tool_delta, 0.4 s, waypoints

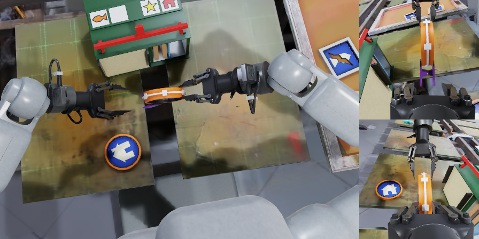R 2 968 313, -81 59 2, -11 -18 98, 27. L -150 1022 308, 75 63 19, 9 19 -98, 60. Camera 1153, 0 97 24, 100 0 0

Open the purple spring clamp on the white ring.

R500500500500500500473 L479500553498535497499
